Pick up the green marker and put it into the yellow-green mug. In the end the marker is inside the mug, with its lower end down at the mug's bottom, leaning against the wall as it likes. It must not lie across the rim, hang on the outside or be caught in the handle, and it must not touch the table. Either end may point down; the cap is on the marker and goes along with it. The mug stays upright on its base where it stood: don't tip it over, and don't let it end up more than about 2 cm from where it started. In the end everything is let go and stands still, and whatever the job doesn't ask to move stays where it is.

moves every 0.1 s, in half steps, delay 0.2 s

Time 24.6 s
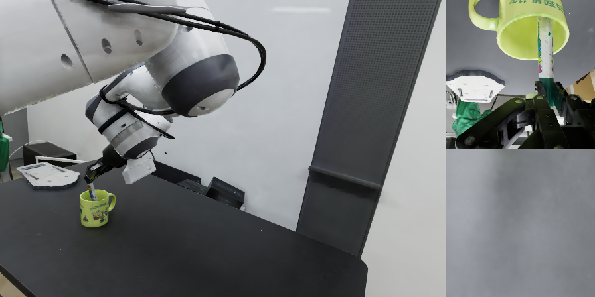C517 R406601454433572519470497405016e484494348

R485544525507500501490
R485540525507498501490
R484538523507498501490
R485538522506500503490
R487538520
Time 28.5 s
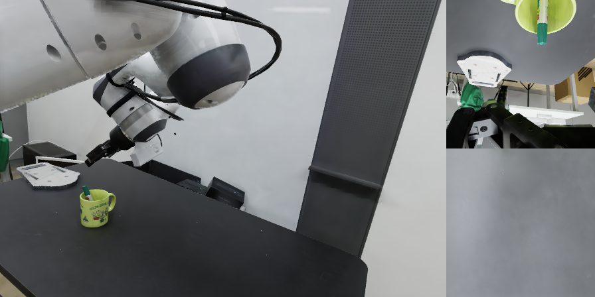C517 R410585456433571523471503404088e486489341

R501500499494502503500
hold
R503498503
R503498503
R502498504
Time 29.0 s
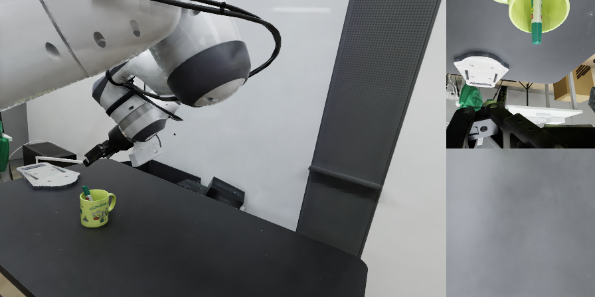C517 R409585455432570521470500405088e486488341

R502498504
R502498504
R500500503
R499500504
hold
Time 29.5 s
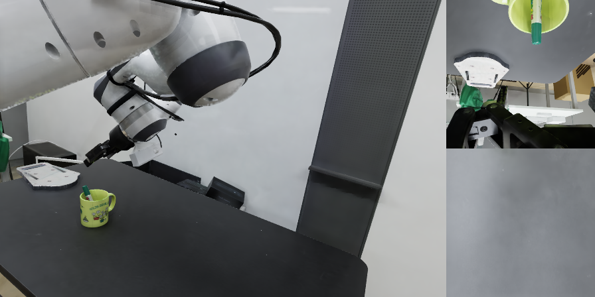C517 R410585456432570521470500405088e486488341

hold
hold
hold
hold
hold
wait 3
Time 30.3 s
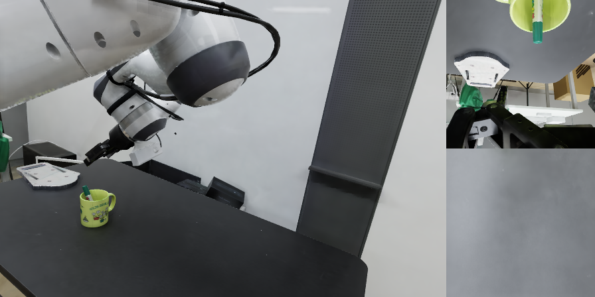C517 R409584456432571521470500404088e486488342

hold
hold
hold
hold
hold
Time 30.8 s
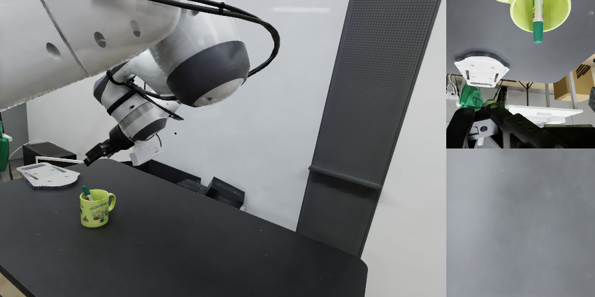C517 R409584456432571521470500405088e486488342

done
